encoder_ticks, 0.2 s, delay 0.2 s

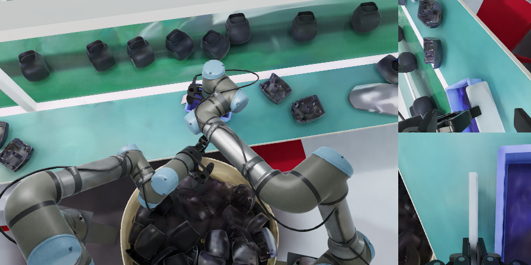R joints -41 -132 -66 -82 99 -41, 537 8 96, -21 0 -98, 98 -2 -21, 10. L joints -134 -103 -124 5 103 80, 399 -11 207, 66 -35 -66, -58 31 -75, 84. Camera 27 -50 1485, 30 6 -95, 19 -98 0
1587,546,1302,1118,3170,1585,10,527,878,640,2103,3222,2953,84

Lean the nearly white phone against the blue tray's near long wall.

1586,537,1292,1136,3170,1585,0,526,908,590,2124,3224,2952,84
